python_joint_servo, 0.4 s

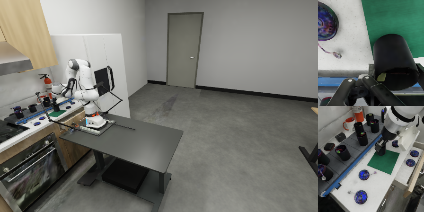R joints 104 -15 -109 -146 -75 169 62, 515 37 241, 43 0 -90, -1 100 0, 62. Camera -1264 1089 1081, 33 -83 -45, -93 -37 0
arm.servo_j([1.807, -0.270, -1.906, -2.551, -1.306, 2.951, 1.085])
arm.gripper.move(0.062)

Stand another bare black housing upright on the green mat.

arm.servo_j([1.807, -0.267, -1.906, -2.552, -1.306, 2.953, 1.086])
arm.gripper.move(0.083)
